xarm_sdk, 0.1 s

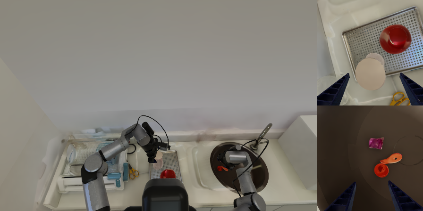R 457 -468 -27, 35 -2 -94, -72 -65 -26, 59. L 434 10 183, 2 -36 -93, -97 21 -10, 93. Camera -86 -21 1191, 69 1 -72, -2 -100 -3
right.set_servo_cartesian([457.2, -468.1, -27.0, -164.7, -14.2, -51.5])
right.set_gripper_position(482)
left.set_servo_cartesian([434.2, 9.9, 183.3, -174.0, -20.1, -104.0])
left.set_gripper_position(763)

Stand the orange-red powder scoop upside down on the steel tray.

right.set_servo_cartesian([455.4, -472.0, -35.5, -165.8, -13.9, -50.8])
right.set_gripper_position(481)
left.set_servo_cartesian([423.6, 6.8, 191.1, -174.5, -28.6, -100.8])
left.set_gripper_position(670)
